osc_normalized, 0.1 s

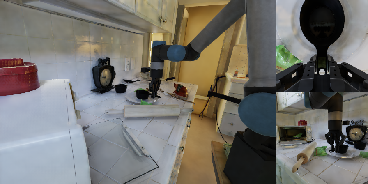R 360 381 57, 0 0 -100, 86 -51 0, 19. Camera -410 495 317, 95 -2 -31, 0 -100 6

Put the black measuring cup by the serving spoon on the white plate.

[0.002, 0.002, -0.010, 0.000, 0.000, 0.000, 0.88]
